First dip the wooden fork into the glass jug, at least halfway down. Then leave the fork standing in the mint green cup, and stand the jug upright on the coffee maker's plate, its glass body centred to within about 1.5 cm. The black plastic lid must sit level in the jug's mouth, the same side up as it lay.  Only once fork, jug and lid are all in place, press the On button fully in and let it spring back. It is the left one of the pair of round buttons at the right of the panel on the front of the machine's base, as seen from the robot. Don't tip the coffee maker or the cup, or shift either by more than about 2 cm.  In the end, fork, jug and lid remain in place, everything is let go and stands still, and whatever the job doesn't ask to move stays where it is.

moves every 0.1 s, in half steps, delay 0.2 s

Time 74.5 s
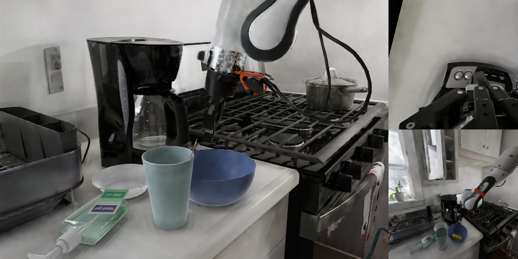C517 R506567447479598506473500404000e606431423

hold
hold
hold
hold
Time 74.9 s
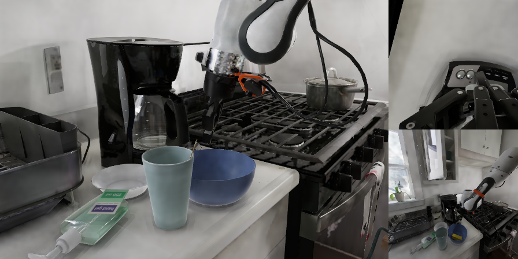C517 R505568447479598506473501404000e606432423

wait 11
R504500500
R504502500
R504502500
hold
hold
hold
hold
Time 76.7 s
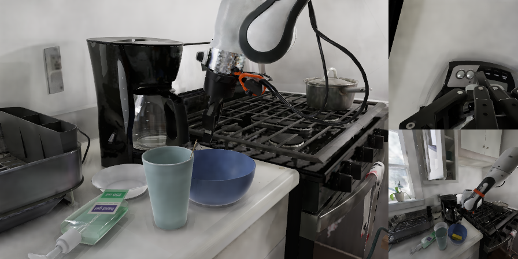C517 R505567447479598506473500404000e606432423

R498506499
R498512499
R498516499
R497522501
R495526502
R493526506
R490528509e478524480
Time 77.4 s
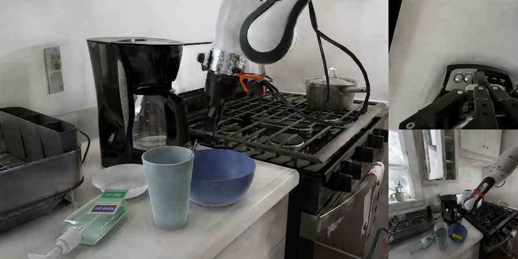C517 R506569446480598505473499404000e606432423

R487532510e477526477
R485532509
R483532510507500503500
R479532509507500503500
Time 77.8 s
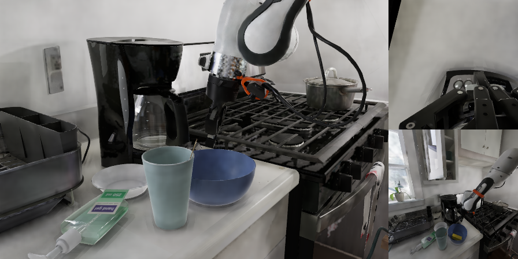C517 R507571446480598503473498404000e605433423

R478528506507500503500
R474528506506498502500
R471526507
R468524508e474534474
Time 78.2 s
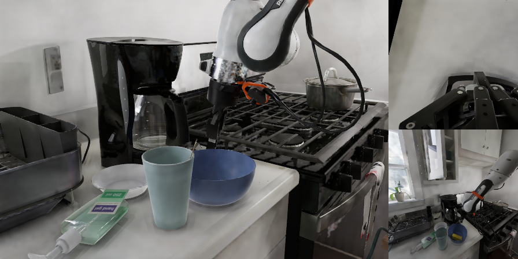C517 R508573446480598504473499404000e603434422

R469522513e474534474
R469522513
R469520511506500500500
R471520512
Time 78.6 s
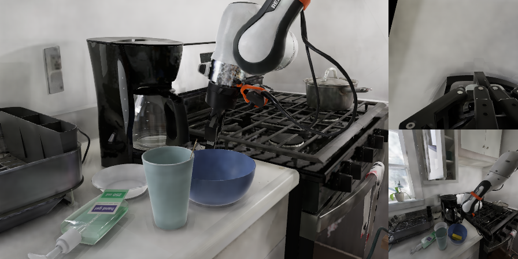C517 R506575447479598504474498404000e602436421

R472518510
R472518510
R474520511
R474520511
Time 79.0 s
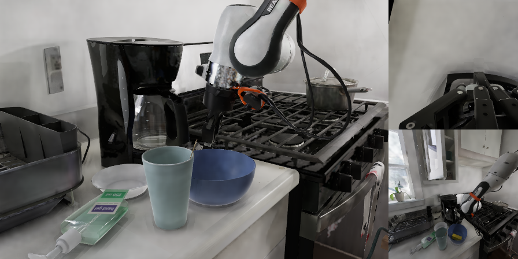C517 R505576447479598505474499404000e601437420

R474520511e478534474
R473520513e478534474
R474520511
R476518510
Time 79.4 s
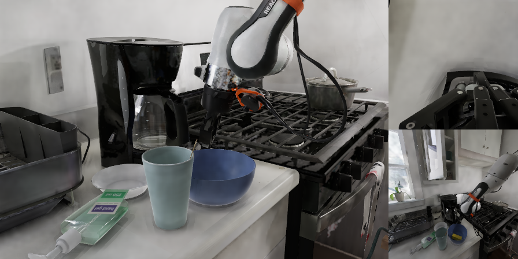C517 R503577448478598505473499404000e600439419

R477518508
R477518508
R477518508
R477518508
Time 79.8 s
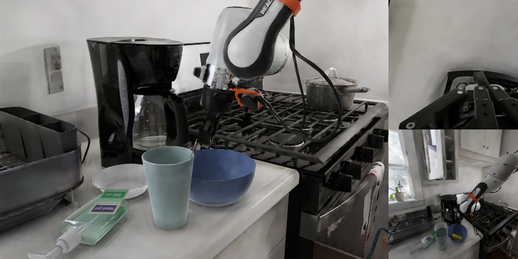C517 R503577448479598504473499404000e600439418

R500500500500500500500
hold
hold
hold
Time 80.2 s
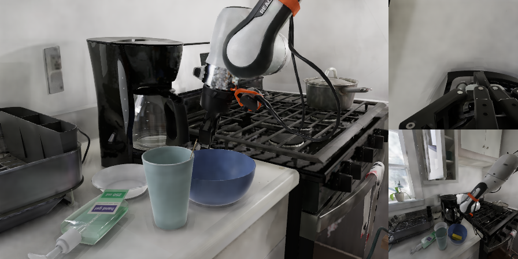C517 R503577448479598504473498404000e600439418

hold
hold
hold
hold
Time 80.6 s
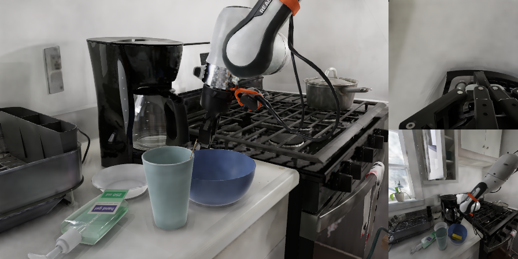C517 R503576447479598504473498404000e600439417

R501504503
R501504503
R513486499
R524470495
R538428488501500498514
R550392480498500499505
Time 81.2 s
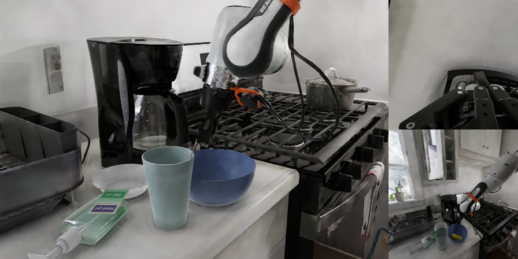C517 R503576448478598505473499404000e602438417

R564366471494502498540
R578356463490504498532
R592360461488504497540
R589376459487504499540
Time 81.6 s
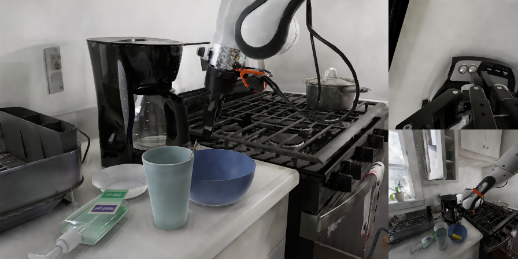C517 R507559448478597509475503403017e613430417

R584418459486502496540
R566466461483502495540
R547500465483502495540
R528512475489502495537
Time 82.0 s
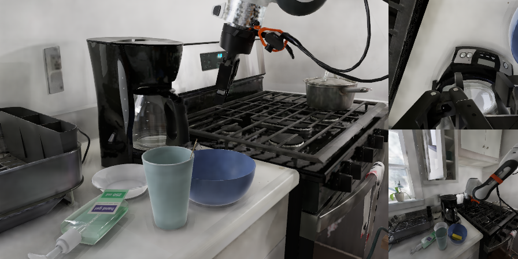C517 R516541446477597509474503403052e629419427

R516508483494502498528
R508504486498504499519e503498525
R505502489498504499511
R503502493
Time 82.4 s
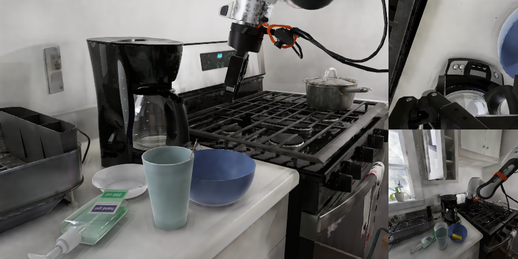C517 R519542443479598505474499403087e632417435

R502502494
hold
hold
hold
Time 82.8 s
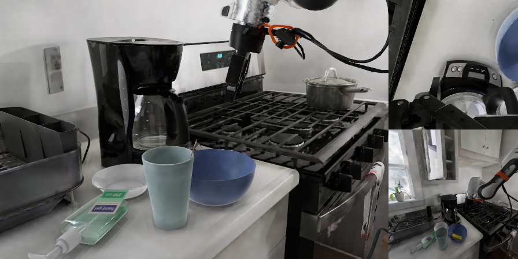C517 R519542442479598504473498404089e632416437

R498500504
hold
hold
hold
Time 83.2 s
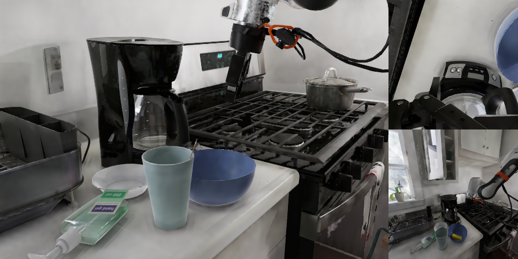C517 R520542442479598504473498404089e632416438

hold
hold
hold
hold
